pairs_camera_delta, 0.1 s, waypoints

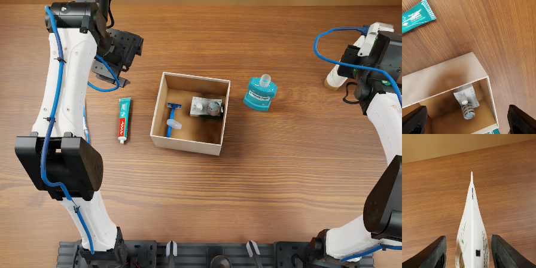R 390 -200 859, 17 -52 84, 97 22 -7, 37. L -166 -160 809, 22 13 97, 37 -93 4, 69. Camera 927, 0 -30 -95

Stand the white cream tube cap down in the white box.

R: rotation rx=+0.0 ry=+0.0 rz=+0.1 grip=-27 | L: position x=+1 y=+0 z=-1 rotation rx=+0.5 ry=+0.0 rz=+0.1 grip=+1
